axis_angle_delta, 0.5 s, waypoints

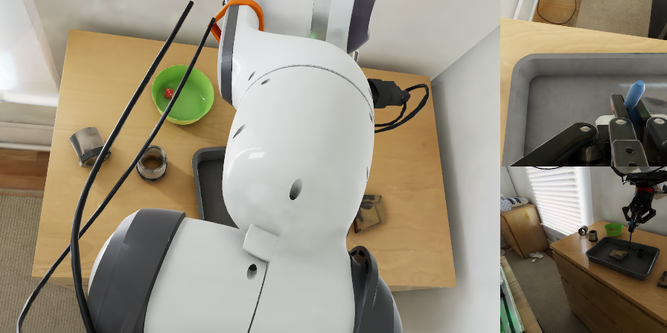R 532 -247 153, -68 -13 -72, -20 98 1, 7. Camera 287 4 850, 32 -20 -93, 4 -97 23

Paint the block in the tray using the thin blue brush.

position: -1.3 1.1 -1.5; rotation: -0.33 0.94 0.00 2.1; gripper: 0.0
